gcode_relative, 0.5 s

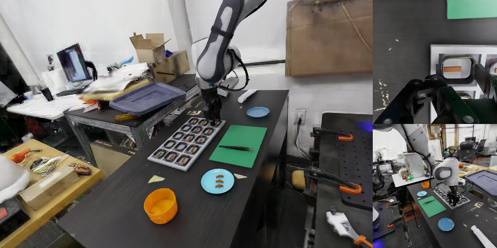R 583 -154 26, -1 -1 -100, 3 100 -1, 48. Camera 225 530 450, 54 -70 -47, -84 -50 -22

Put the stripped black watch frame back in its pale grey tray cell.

G91 G1 X0.1 Y-0.2 Z-2.1 A0.0 B0.0 C0.0 S8.4
